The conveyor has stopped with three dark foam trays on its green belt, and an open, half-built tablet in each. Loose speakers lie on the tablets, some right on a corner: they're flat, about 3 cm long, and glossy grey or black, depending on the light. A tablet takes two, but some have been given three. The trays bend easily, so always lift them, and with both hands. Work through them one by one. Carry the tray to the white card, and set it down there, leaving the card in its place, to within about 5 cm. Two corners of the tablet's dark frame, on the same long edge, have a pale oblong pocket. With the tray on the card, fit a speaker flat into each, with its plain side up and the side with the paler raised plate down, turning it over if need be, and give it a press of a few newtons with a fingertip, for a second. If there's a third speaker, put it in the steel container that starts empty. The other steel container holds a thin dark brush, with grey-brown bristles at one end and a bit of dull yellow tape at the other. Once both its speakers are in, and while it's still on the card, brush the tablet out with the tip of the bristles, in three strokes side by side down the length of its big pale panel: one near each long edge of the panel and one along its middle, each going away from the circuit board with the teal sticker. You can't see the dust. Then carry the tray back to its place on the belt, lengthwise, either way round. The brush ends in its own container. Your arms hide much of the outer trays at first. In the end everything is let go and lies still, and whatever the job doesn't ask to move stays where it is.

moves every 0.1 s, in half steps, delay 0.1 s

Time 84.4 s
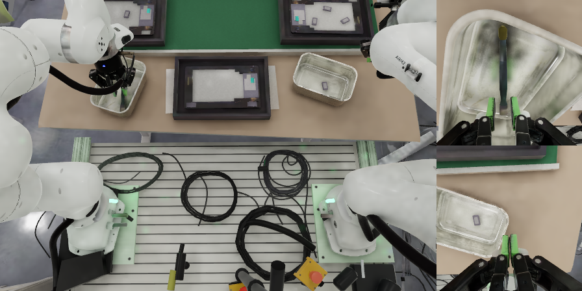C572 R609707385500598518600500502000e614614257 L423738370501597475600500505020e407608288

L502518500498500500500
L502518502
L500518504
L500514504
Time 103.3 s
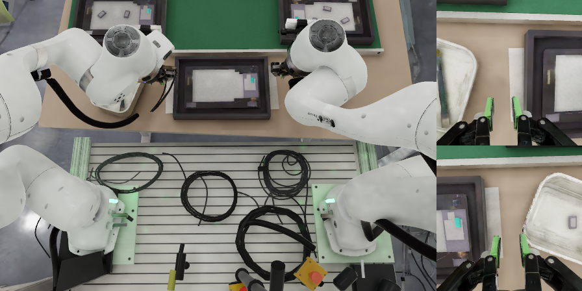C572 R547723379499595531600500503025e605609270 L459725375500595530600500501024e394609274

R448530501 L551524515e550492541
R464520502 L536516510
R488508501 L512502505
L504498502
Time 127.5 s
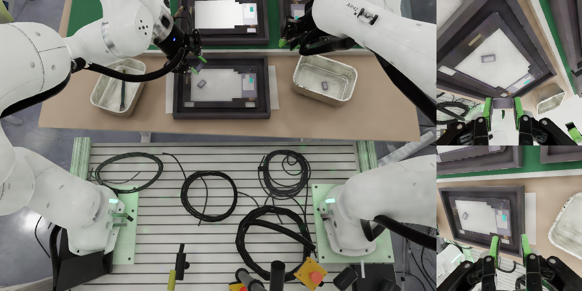C572 R553703390467594508594534499027e607609274 L486715378543590493567473570028e404608288

R603518475513500449500 L468544452522556539490
R591516475514500457500 L467544450520560539490
R565510481511502473500 L469544446518564537490
R547506488507502482500 L469542446518564535490
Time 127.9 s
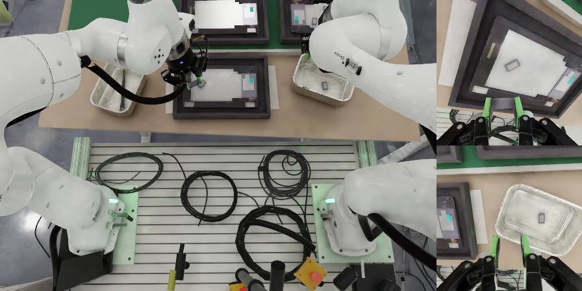C572 R571706384497599516600503502027e605611264 L481723368515599495595487529028e405608286

R520502499502502494500 L472538455513552527490
R512500505 L476536467509540520490
R504498504 L483532483503520512490
R502498504 L490528493500504506490
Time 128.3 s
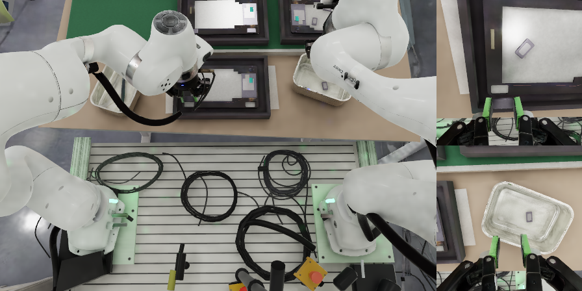C572 R573707384500599517600500502027e604612261 L478730361501600500600499500028e406608284

R502498504 L494516500
R502498504 L492508500
R502498504 L492502498
L492502496
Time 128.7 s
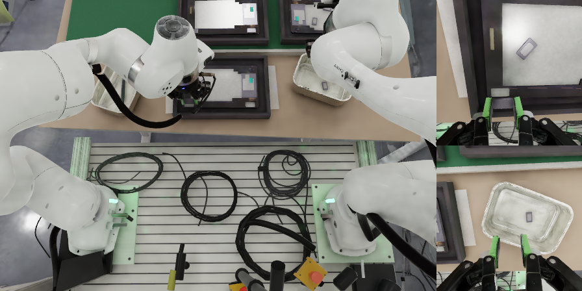C572 R574707384500599517600500502027e604612261 L478732361501600500600499501028e407608286

L490502495
L490502495
L494502498
hold
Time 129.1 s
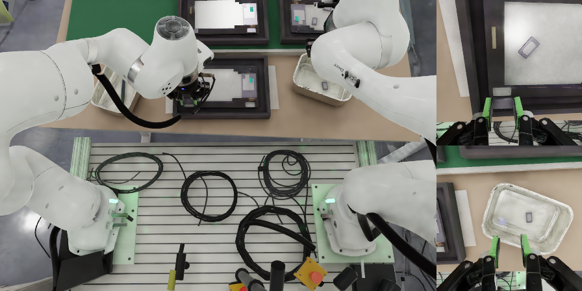C572 R574707384500599517600500501027e604612261 L478732361500600500600500501028e407608286

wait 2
L500510504
L500518506
L502522506
L502512504
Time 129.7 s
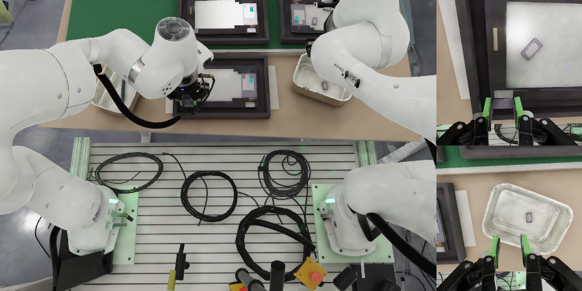C572 R574707384500599517600500501027e604612261 L477735362500600499600500500028e407608287

L502508502
L500512502
L502514502
L502512502
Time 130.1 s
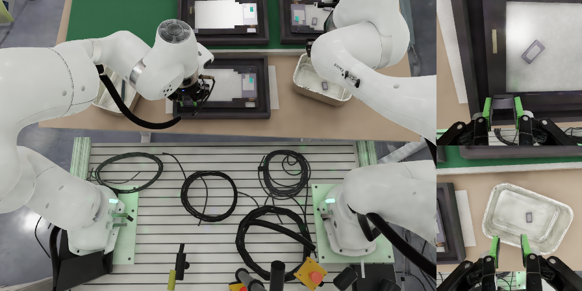C572 R574707384500599517600500501027e604612261 L477737362500600499600500500028e408608289

L502506500
L500504498
L500506498
L500504500
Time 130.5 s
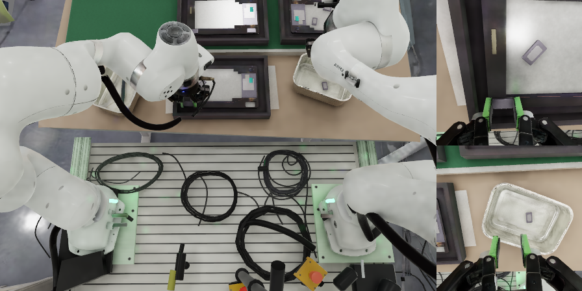C572 R574707384500599517600500501027e604612261 L477738362500600499600500500028e409608289

hold
hold
hold
L502502500502500500514
L502500500502500500507
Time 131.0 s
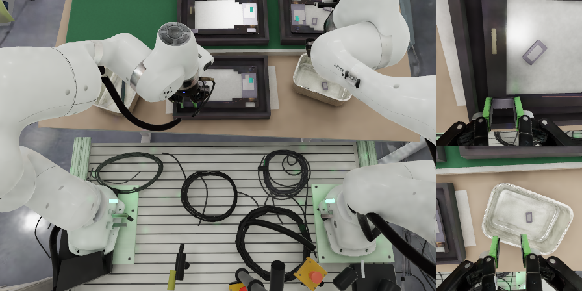C572 R574707384500599517600500501027e604612261 L477738362500600500600500500028e409608289

L502494500500500500507
L500486500
L500486500
L498492498
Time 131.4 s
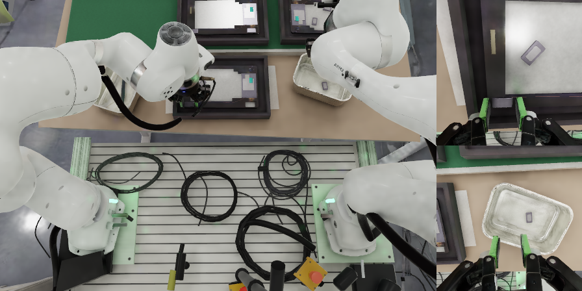C572 R574707384500599517600500501027e604612261 L478736362500600500600500500034e409608289

hold
hold
hold
hold
L500498502500502498465
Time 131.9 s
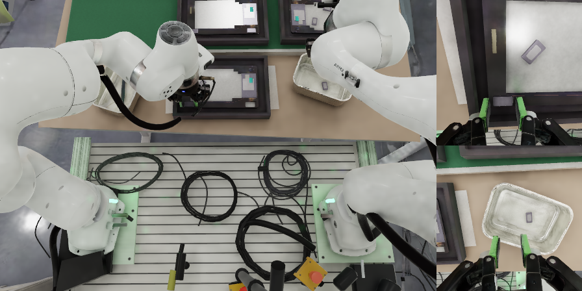C572 R574707384500599517600500501027e604612261 L477736362500600500600500500034e408608289

L500498502500502500465
L500502502500500500467
L500502500500500500476
L500506502500500500485
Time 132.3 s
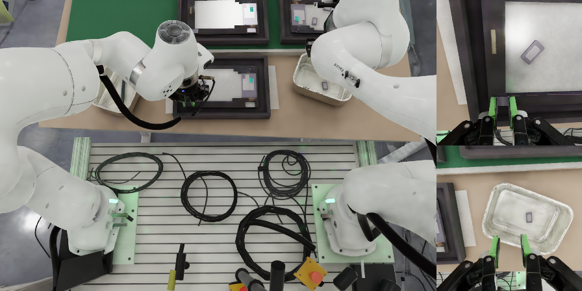C572 R574707384500599517600500501027e604612261 L477736362500600500600500500006e408608289

L500508502500500500494
L502510502
L500508502
L500506502
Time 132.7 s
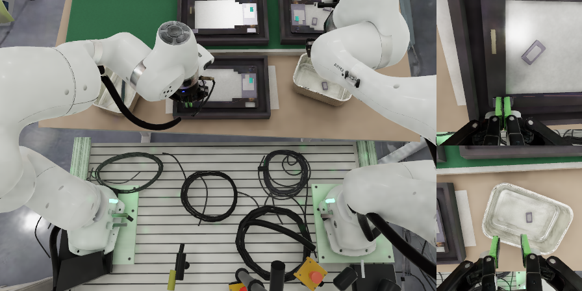C572 R574707384500599517600500501027e604612261 L477737362500600499600500500000e409608289

L500506502
L500504502
L500504502
L500504502
L500504502
L500504502
L500504502
L500504502
L500504502
L500504502
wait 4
L502488502500500500527
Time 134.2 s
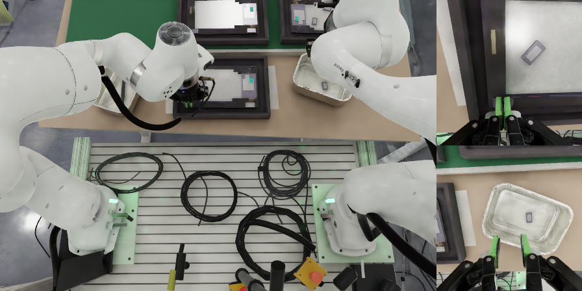C572 R574707384500599517600500501027e604612261 L477738362500600500600500500000e409608289

L502472502500500500527
L509460518500522500525
L516458533500546500516
L527472553500562500508
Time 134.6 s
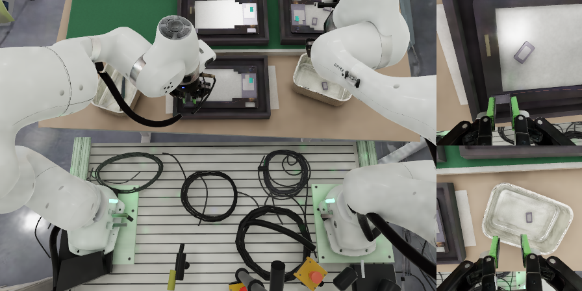C572 R574707384500599517600500501027e604612261 L479731365500600501599500483026e409608290

L531484560498572502500
L529488554498564502500
L524488545498554500500
L515496529500532500500
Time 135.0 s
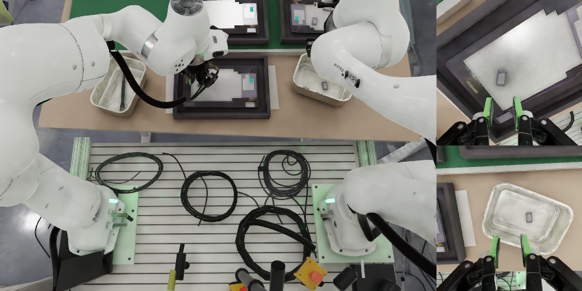C572 R574707384500599517600500501027e604612261 L485729376500600500580500440026e413609298

L507506518500514500500
L504506508
L502498504
L500496500
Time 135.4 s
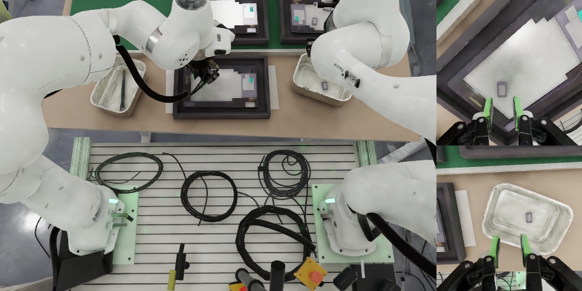C572 R574707384500599517600500501027e604612261 L486730379500600500576500435026e414610300

L498496500
L498496500
L498496500
hold
hold
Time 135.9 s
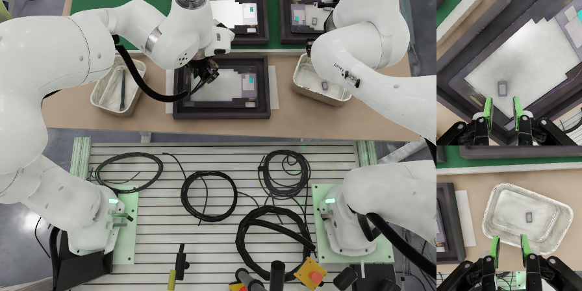C572 R574707384500599517600500501027e604612261 L486730379500600500576500435026e414610301

hold
L502512502
L502524502
L504530504
L504524506
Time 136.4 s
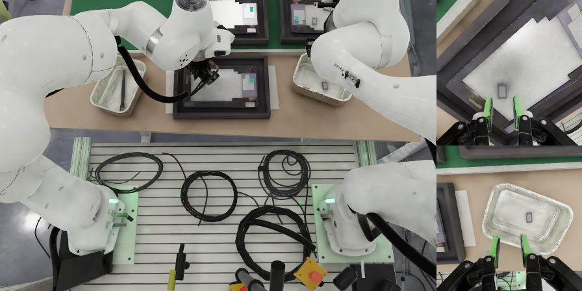C572 R574707384500599517600500501027e604612261 L486734379500600500576500435026e415610302

L504514504
L502514504
L502516504
L502518504
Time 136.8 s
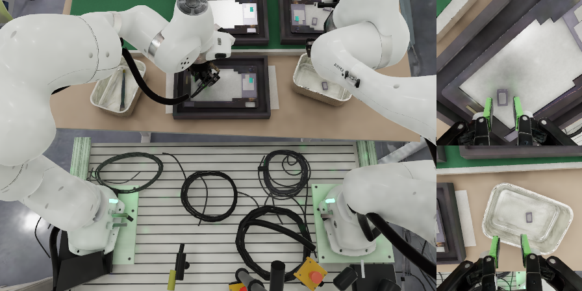C572 R574707384500599517600500501027e604612261 L487736379500600500576500435026e417611304

L502512504
L502506502
hold
hold
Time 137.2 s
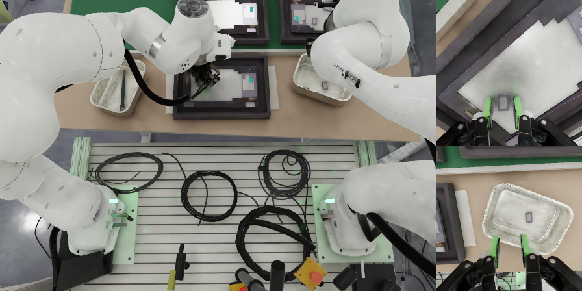C572 R574707384500599517600500501027e604612261 L487738380500600500576500435026e417611305

hold
R490498503498510506512 L502502502500498500473
R478496507495522514512 L500502500500498500473
R457492514491540526510 L500500500500500500475
R445490517486554533500 L500498500500500500484
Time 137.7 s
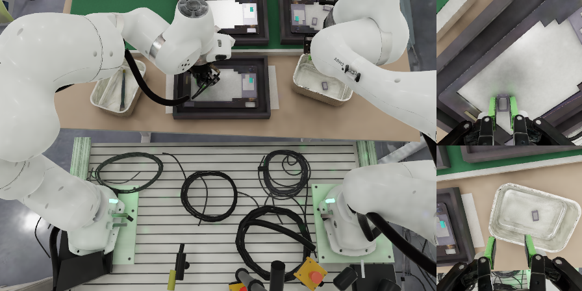C572 R569706385492599514598510484039e604611264 L487738380500600500576500435015e417611305

R439488517482556537500 L500480500500500500484
R439486517480554539500 L500464502500500500484
R439486515478550541500 L505448510495492482490
R437486513478548541500 L511446519490484465490
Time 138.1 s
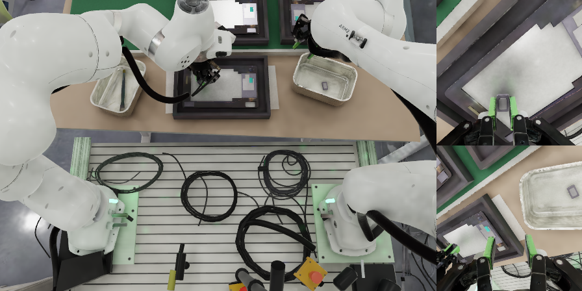C572 R557703389469595508577530444039e603609271 L488731381504600500578497437015e415610303

R435488511474546543500 L511452527486480451490
R435486511474544543500 L515456525485478447490
R437486511472538545500 L521456521485476443490
R437486509472534547500 L519456523485474445490
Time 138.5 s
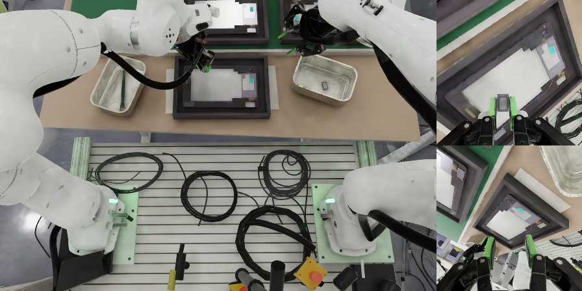C572 R544700392443582505543535417039e604608278 L491722387540591494580462453015e411609300

R438486507471530549500 L521454519485476445490
R438486505471526549500 L521452515485478445490
R438486503471520549500 L517450515483478445490
R440486503471518551500 L517450511483478445490
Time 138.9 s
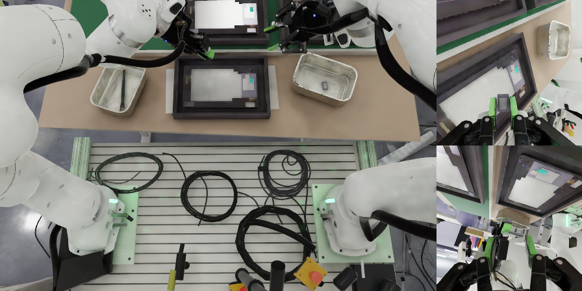C572 R530697393418557503514525404039e605607286 L495712391573568494565428474015e408609300

R444486503473512553500 L518450509485482445490
R442486501475508553500 L518450507485482443490
R446486499477502553500 L520448503485486443490
R446486499479500553500 L518450501485488443490
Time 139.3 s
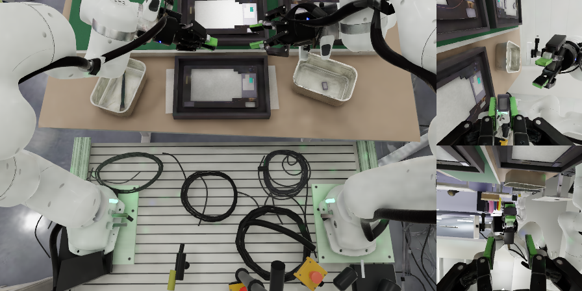C572 R519694393403523501501508400039e603608298 L499701392594533499533406491015e407609301

R448488499484498543500 L516456499486492451490
R448494499490496530500 L512462499490494457490
R454494498495498512500 L508472498496498470490
R462496500 L504482498497498480490
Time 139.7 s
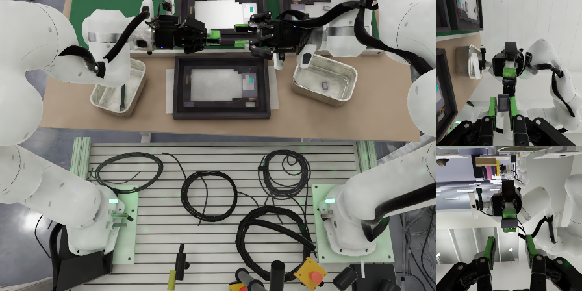C572 R508692393400499498502500400039e600610309 L502693392600504501504400500015e408610306

R482500499 L500492502498498492490
R492500498 L500494500
hold
hold
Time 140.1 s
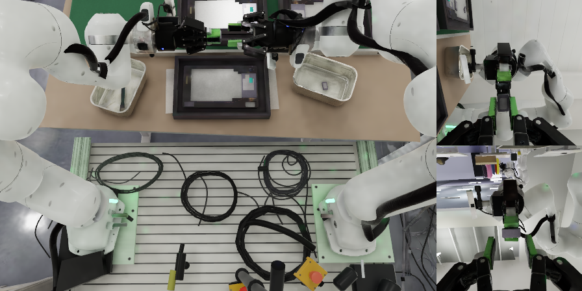C572 R506692392400500499501500400039e599610310 L502692392600500502500400500015e408610307

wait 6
R492500500
R486500499
R482500501
R484500503
R486502503
